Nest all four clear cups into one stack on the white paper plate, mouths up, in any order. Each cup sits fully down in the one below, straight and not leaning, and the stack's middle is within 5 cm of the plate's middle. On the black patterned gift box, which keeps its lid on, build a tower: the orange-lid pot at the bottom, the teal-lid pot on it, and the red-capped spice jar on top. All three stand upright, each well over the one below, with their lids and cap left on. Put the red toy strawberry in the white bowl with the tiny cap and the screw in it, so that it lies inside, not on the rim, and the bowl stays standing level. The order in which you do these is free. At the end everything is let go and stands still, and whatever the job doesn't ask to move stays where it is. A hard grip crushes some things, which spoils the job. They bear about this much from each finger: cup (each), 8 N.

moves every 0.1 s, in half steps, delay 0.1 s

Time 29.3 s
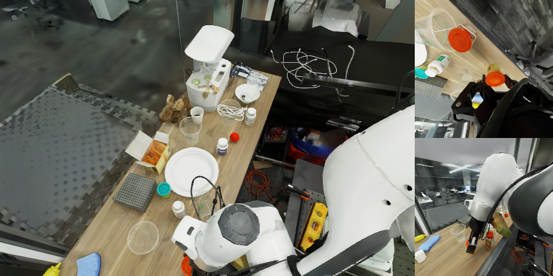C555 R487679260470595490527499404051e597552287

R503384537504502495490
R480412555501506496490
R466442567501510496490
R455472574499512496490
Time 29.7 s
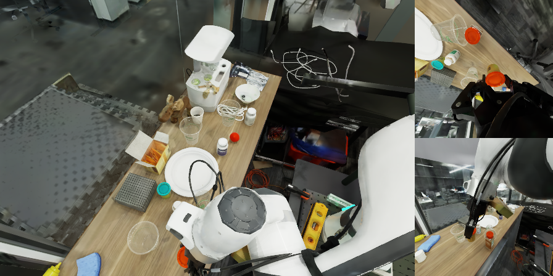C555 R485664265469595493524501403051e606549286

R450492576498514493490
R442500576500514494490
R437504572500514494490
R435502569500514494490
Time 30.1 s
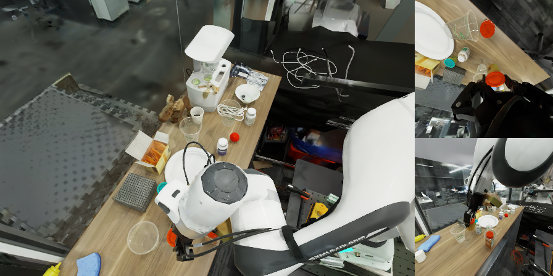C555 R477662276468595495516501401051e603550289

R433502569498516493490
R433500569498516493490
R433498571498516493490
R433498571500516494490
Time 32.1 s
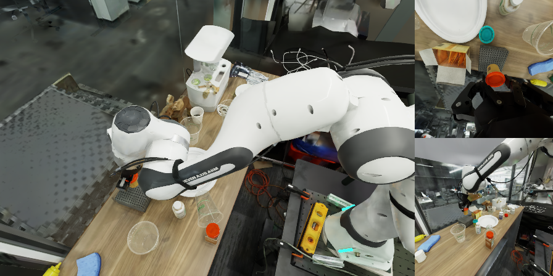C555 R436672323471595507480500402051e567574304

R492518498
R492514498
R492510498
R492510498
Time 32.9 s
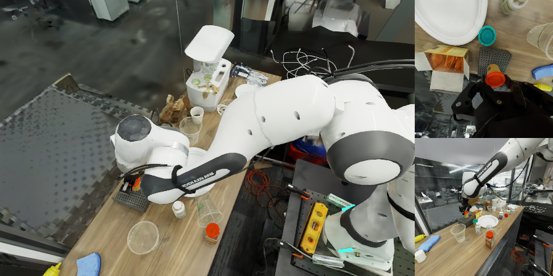C555 R435679324472596506479500402051e565577305

R495500496
R497496497
R497492497
R497492497
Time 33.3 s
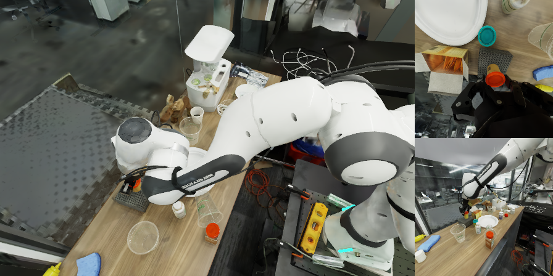C555 R435680323472596506480500402051e564577305

R497492497
R497492497
R499494497
R500494500
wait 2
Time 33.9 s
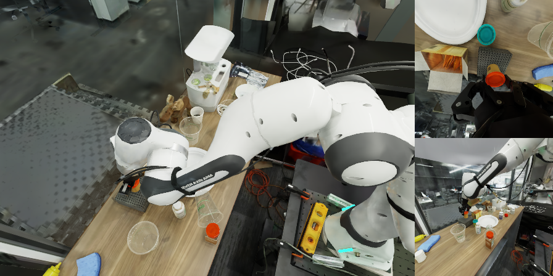C555 R435680323471595507480500402051e564577305

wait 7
R501508498
R498516499
R496520499
R494526498
R494530498
R494530500
R492530499
R490530499
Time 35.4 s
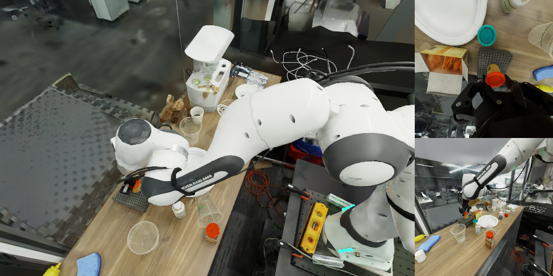C555 R435681323472596506480500402051e564578305

R490524499
R489520501
R489516501
R489514501
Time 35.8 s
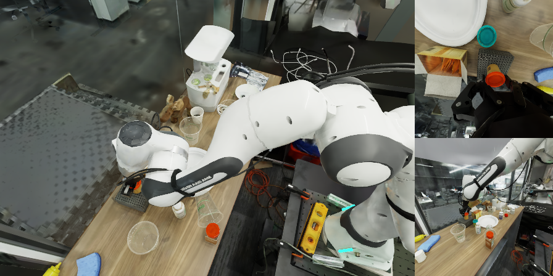C555 R435683323472596506480500402051e563579305

R489512501
R489512501
R490512499
R492510499
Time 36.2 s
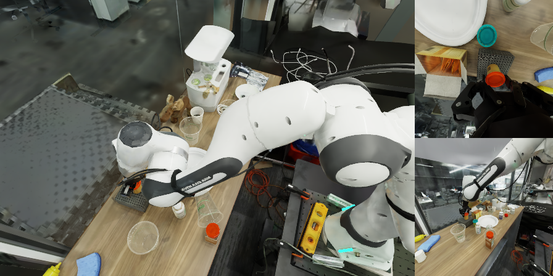C555 R435684323472596506480500402051e563579305

R492504499
R496502501
hold
hold
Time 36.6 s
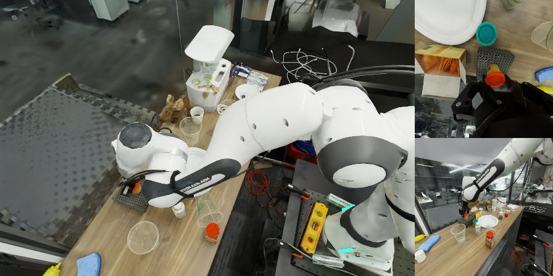C555 R434685323471595506480500402051e562580305

hold
hold
hold
R502502501498500499519
R502502501498500499519
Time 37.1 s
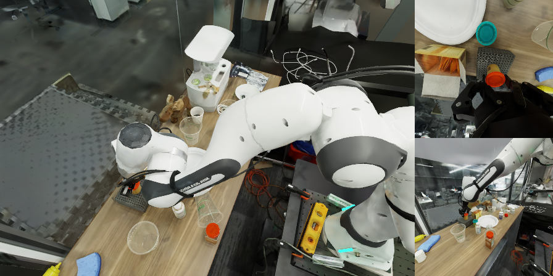C555 R434685323471595506480500402051e562580305

R502500501498500499519
R502498501500500500512
R500478500
R500460500
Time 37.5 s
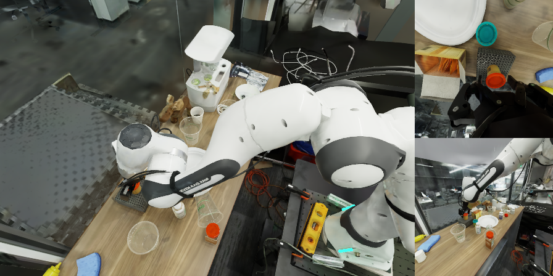C555 R434686323471596506479500402070e562580305

R504420499
R513388498
R546392496499496496500
R576408493498494493500
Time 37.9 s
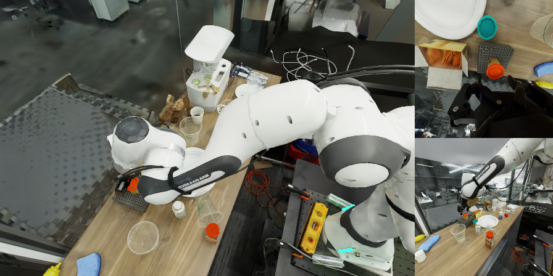C555 R431677324469595507479501402069e563578305

R604444492496490492500
R625474492496486492500
R633500493496484492500
R631510492497482495500
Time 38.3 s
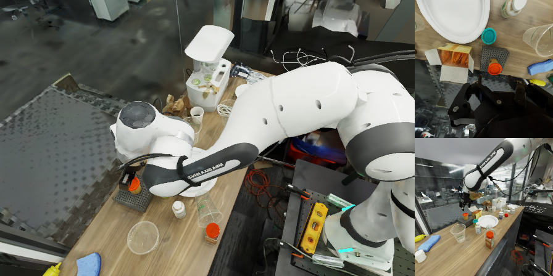C555 R439669325470595506481501402069e571570305

R619530490498484499500
R603540487498486499500
R580534486500490500500
R559536486500492500500
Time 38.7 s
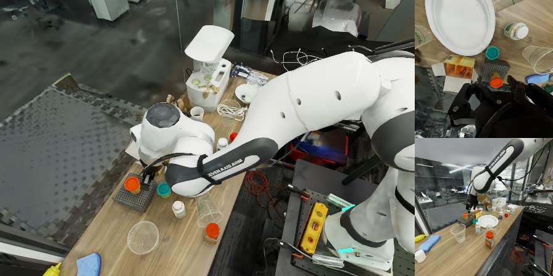C555 R452674326471596504486500401069e577565305

R544532487499494502500
R535530488499494502500
R530526493
R525518495
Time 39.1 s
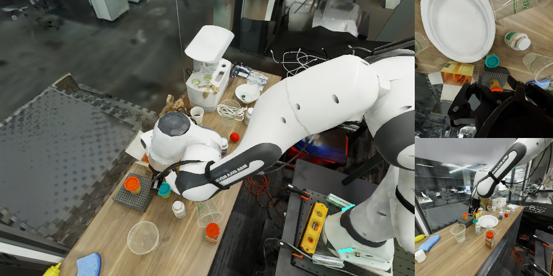C555 R456680324471596504487500401069e578564305

R520518498
R515516499
R513518498
R511520499
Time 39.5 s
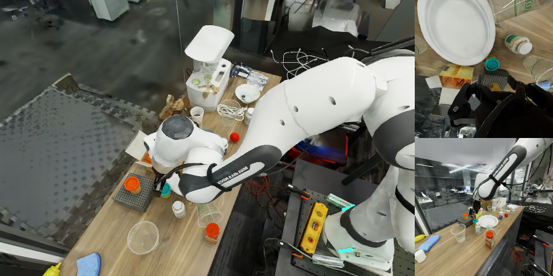C555 R458683324471596503487499401069e577565306

R511520499
R511518499
R513512500502494501500
R513506500502494501500
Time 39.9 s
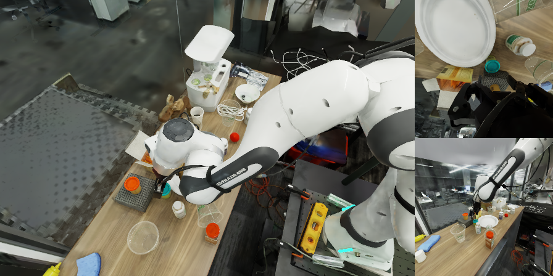C555 R458686324471596503487499401069e576566306

R511500499502494501500
R511498499502494501500
R511498499502494501500
R511498499502494501500
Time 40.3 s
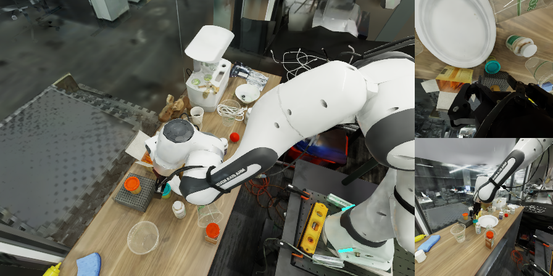C555 R458686324471596503487499401069e576566306

R511498499
R511498499
R510496501
R508494501
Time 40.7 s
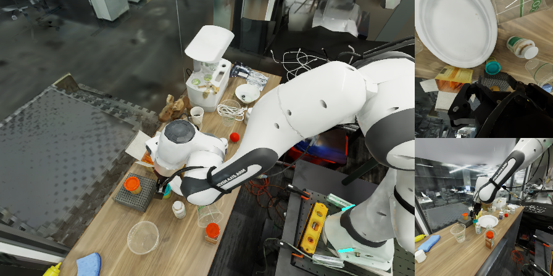C555 R458687324471596503489500401069e576566306

R506492500
R503492497
R501494496
R501498496
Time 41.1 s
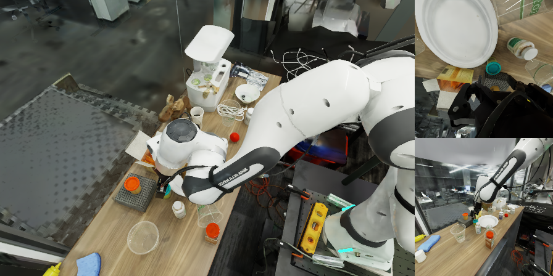C555 R459686324471596503490500401069e577565306

hold
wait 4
R496518499
R494534498
R494556498
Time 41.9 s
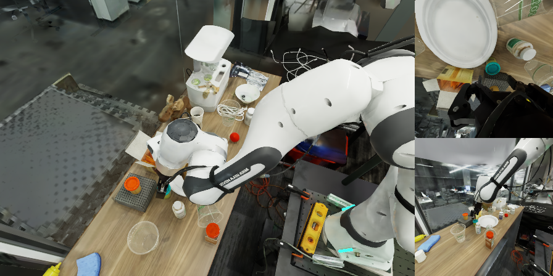C555 R460686324471596503490500401069e577565306

R490576499
R487580502
R486576504
R485554506
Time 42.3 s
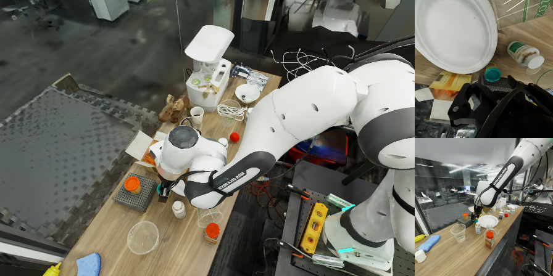C555 R461694323472596501490499401069e574568308

R484532505
R481514506
R481506506
R482506505
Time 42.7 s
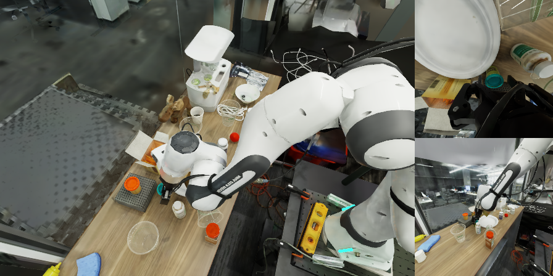C555 R461699323471596502490499400069e572570308

R487508502
R491508501502502501460
R496506501500502500460
R499502502500500500460
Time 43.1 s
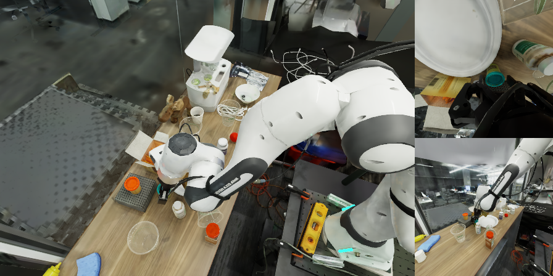C555 R459700324471596503490500401061e570571308

R502498501500500500460
R504498501500500500460
R504496501500500500460
R504478501500500500460
